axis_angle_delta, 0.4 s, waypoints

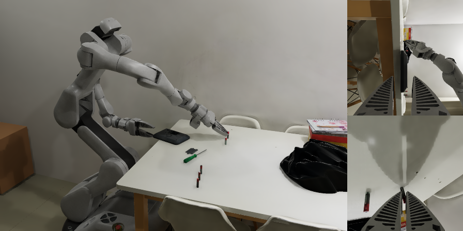R 609 223 33, 69 33 -65, -23 94 24, 9. L 180 158 10, 97 -23 0, 0 0 100, 47. Camera 967 -1675 838, -32 89 -34, 94 34 0

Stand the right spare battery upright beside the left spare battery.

right position: -0.1 0.1 -0.1; rotation: 0.09 -0.61 0.79 0.2; gripper: 2.4
left position: 0.0 0.0 0.0; rotation: 0.83 -0.02 -0.56 0.1; gripper: 4.8
